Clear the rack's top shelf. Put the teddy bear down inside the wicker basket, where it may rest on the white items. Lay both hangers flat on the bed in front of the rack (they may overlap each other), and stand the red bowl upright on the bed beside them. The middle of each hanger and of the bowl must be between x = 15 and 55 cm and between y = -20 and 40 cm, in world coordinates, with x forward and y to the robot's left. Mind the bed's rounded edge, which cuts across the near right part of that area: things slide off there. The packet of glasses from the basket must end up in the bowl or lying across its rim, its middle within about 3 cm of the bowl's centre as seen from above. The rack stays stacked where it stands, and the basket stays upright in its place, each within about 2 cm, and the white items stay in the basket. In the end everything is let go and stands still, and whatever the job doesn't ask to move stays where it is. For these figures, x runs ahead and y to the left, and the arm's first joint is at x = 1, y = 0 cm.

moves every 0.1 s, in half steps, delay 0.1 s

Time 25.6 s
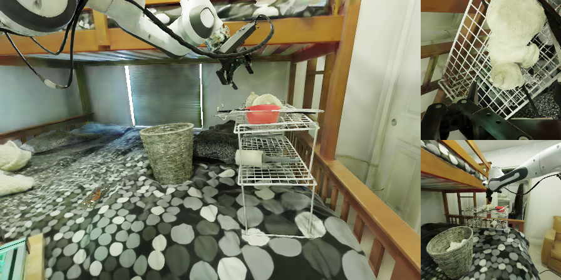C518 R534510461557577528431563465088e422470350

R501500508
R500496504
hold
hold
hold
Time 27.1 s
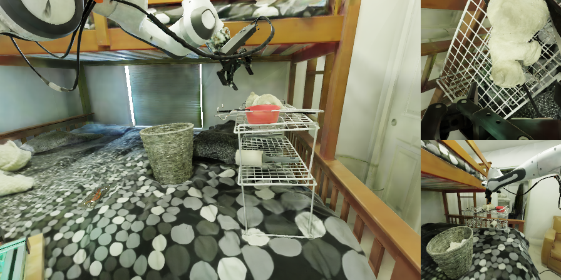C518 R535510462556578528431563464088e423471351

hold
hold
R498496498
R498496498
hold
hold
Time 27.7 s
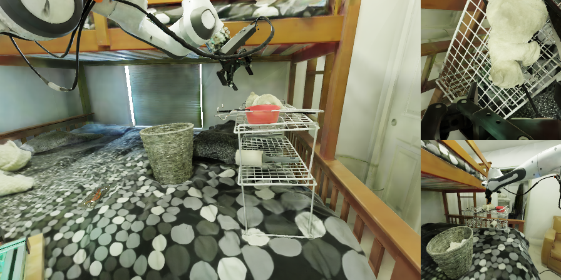C518 R534510462556578528431563464088e423471351

hold
hold
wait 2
R510516515502498502500
R517532530
R529554546
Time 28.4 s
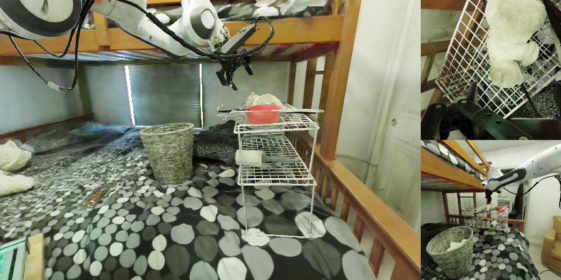C518 R534511462555578528430562464088e423472352

R541568561
R538554557
R542548555
R545540549502498498500
R540524539
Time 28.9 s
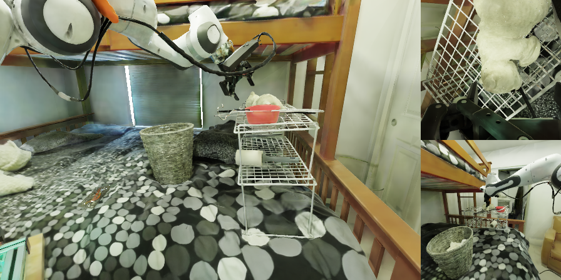C518 R538522468553580528429560463088e428479356

R538526534
R537528530
R533528528
R528522523
R524520521
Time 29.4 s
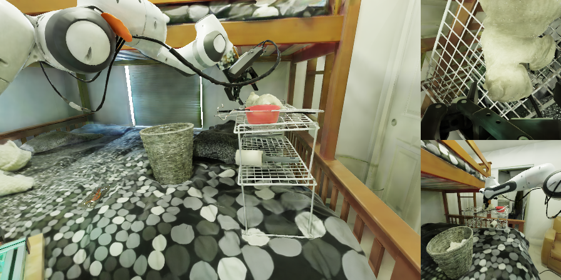C518 R542527471554579529430561464088e431486360

R522518519
R520516518
R520518516
R520520516
R520520516
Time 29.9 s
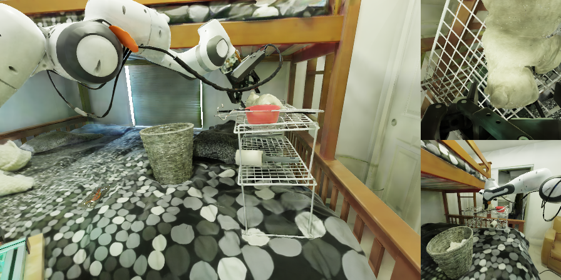C518 R545529472554579529430561464088e433490362

R517516514
R513510511
R511506509
R509504507
R507504507498500500460
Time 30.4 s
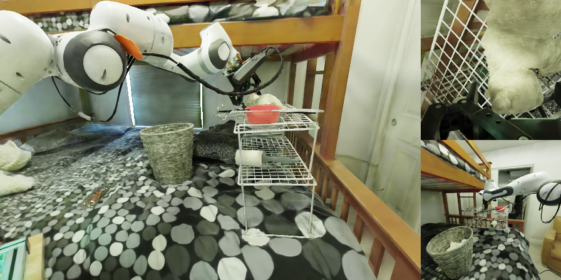C518 R546531473554579530430562464088e434494363

R507506507498500500460
R507502507500500498460
R507494507502500498460
R508488503502500498460
R506488499502500498460
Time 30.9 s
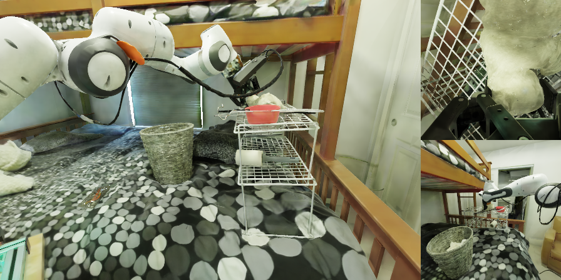C518 R546533474554579529430561463058e435496365

R504490498502500498460
R502492498500500498460
R500492498
R500494498
R500496498
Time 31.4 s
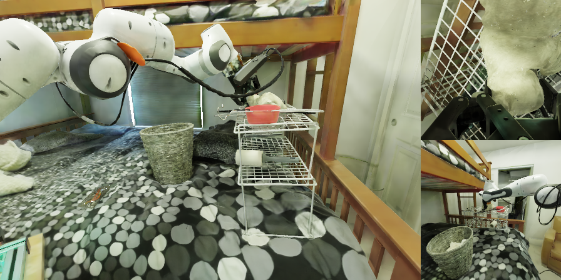C518 R547532474554579529430561463058e435497365

hold
hold
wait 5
R494472495
R491446493
R479414492
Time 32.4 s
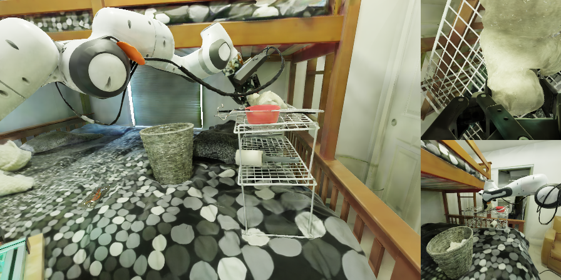C518 R547529474555578530431562463058e434495364

R467396488498498502490
R440412495497494506490
R417438503497490508490
R403466507497486510490
R392492508495484511490
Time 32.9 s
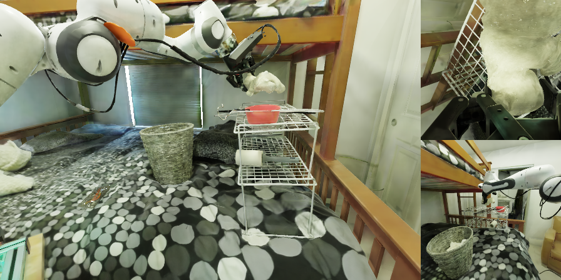C518 R539511474555577532434564461058e430487362

R386502507495484509490
R386506507497482510490
R409510502499486508490
R409508500499486508490
R407508502499486506490
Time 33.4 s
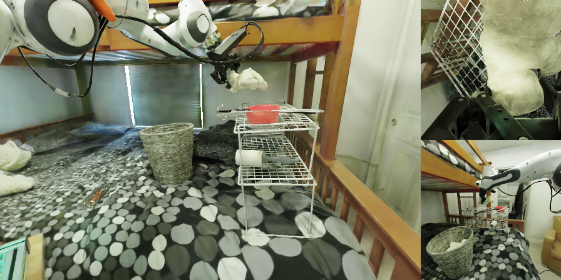C518 R523510477550579535436561454058e423475357

R397506507499484506490
R415504505499486506490
R411504504499486506490
R409502506499486506490
R398504511499484506490
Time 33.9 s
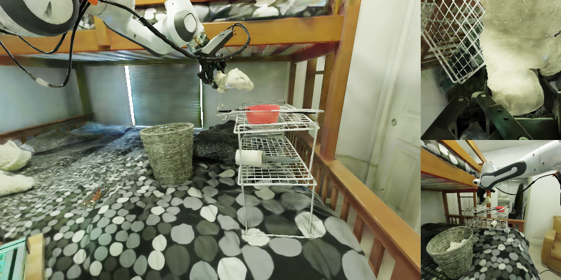C518 R508510479545580538439559448058e417468352

R417504509499486506490
R414506513499486506490
R412508514499486506490
R403510521499486508490
R422508517501488506490
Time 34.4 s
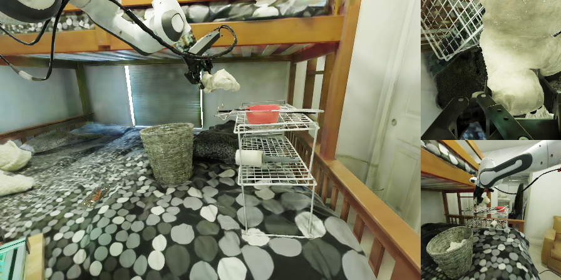C518 R493511482540582541442557442058e412464350

R419510521501488506490
R419514525501488506490
R408518530499486508490
R425514526499490506490
R424518530501490506490
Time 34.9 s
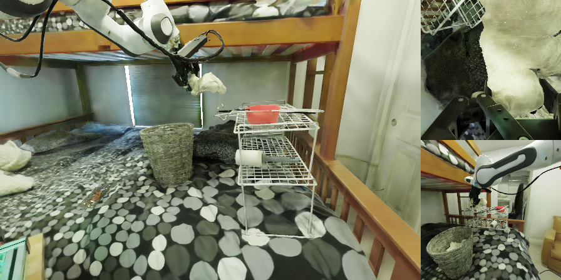C518 R479514487535583543446555437058e409462349

R424522532501490508490
R417526539501490508490
R432520533501492508490
R433524539501492508490
R432532547501494510490
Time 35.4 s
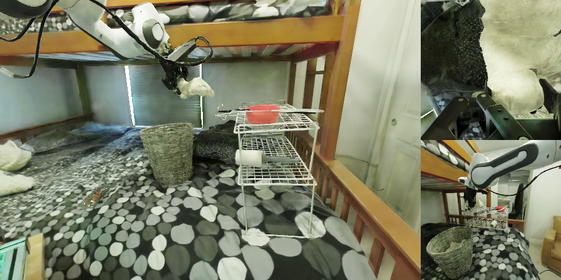C518 R466518491531585543449553432058e407462351

R426540554501494510490
R440534548503496510490
R442536554503496510490
R441536558503496510490
R436540565501496510490
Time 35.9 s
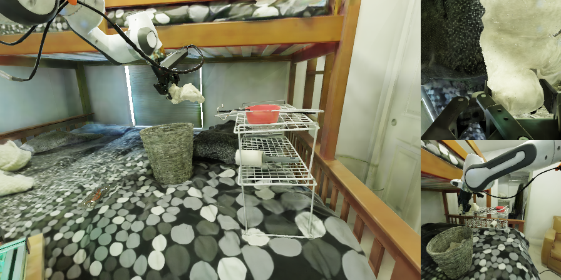C518 R455525497525586544451550429058e406464354

R449530561503498508490
R449534563501498508490
R449538565501498508490
R442544568501498508490
R455534559501498506490
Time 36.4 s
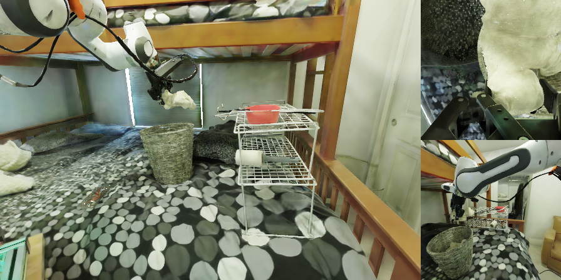C518 R444533505520588544452548427058e406468360

R460546556497500508490
R466556553495500508490
R464570552493500509490
R473558543495502508490
R482566536491504509490
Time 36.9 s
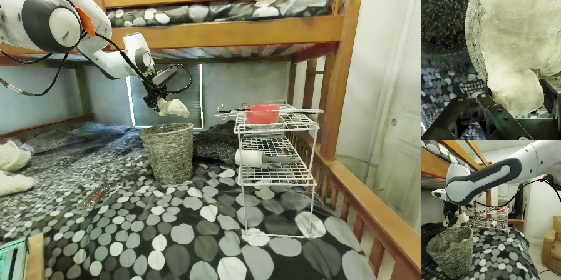C518 R436543511516589542453544424058e407474366

R491572529489506509490
R495584526487506509490
R497566526489506507490
R499572524489506507490
R502578522487506507490
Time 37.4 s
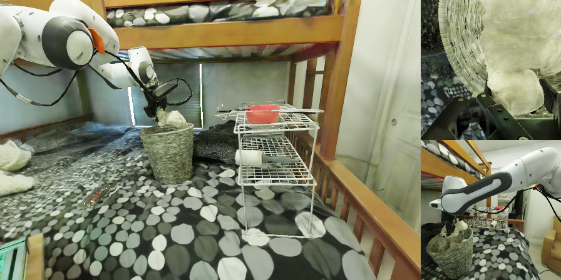C518 R434557513512593536451537421058e408482372

R502582518487506507490
R502566518489504505490
R502560518494504503490
R504550517494504501490
R504546515494504501490
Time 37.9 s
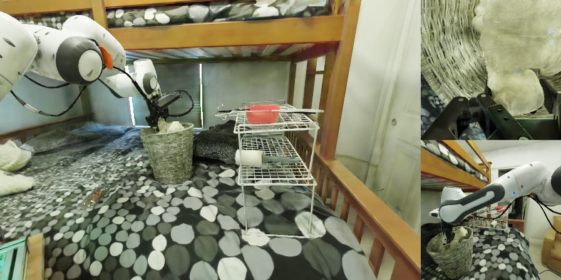C518 R434570513509595530449530420058e410489377

R502536514
R502532514
R503528512
R503524512
R503524512
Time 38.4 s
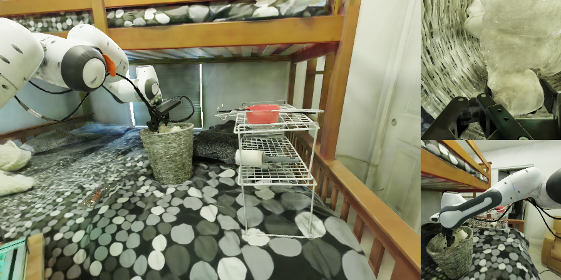C518 R434576514508596528448529419058e410492379

R502522514
R502524514
R502522516
R502516516
R502510518
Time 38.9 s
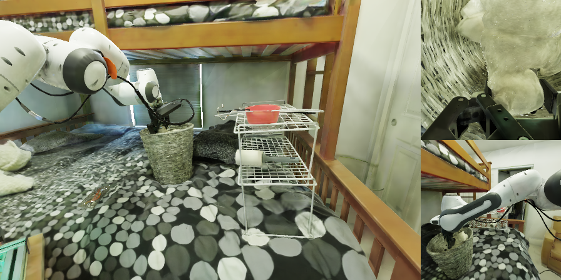C518 R434579513508596527449527419058e410494379

R502506518
R502504518
R502504518
R502504518
R502506516502504500531
R501504510500502500531
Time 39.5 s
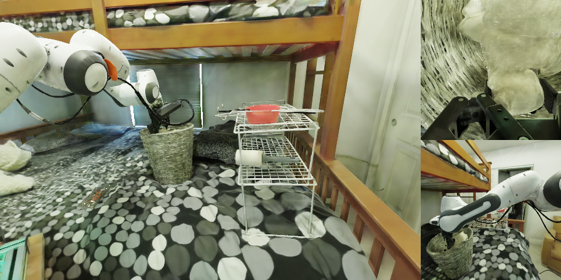C518 R434579515509596528448528419058e410495380

R501504506500502500531
R502502500500502500523
R500500496498502500513
R501500494
R499500494
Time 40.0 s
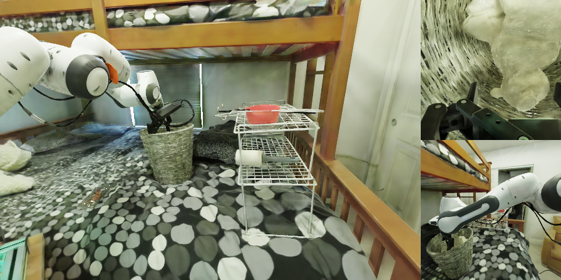C518 R434580516509595529447529420089e410497381

R499500494
R499500494
R499500494
R498498496
hold
hold
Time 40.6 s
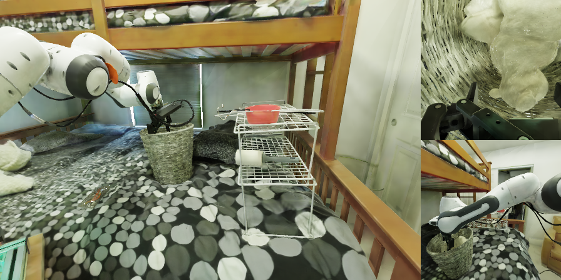C518 R434580516509596528447528420089e410496381

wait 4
R500470498504502500500
R500442496508504499500
R500398496514506500500
R499368492516508498500
R498352486520510500500
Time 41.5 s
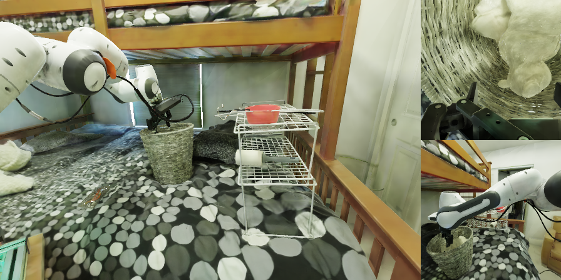C518 R435568517512594532445533423089e409491378

R496348481520510500500
R506354466522516504460
R513362455521520506460
R534384431519530512460
R550402413516538516460
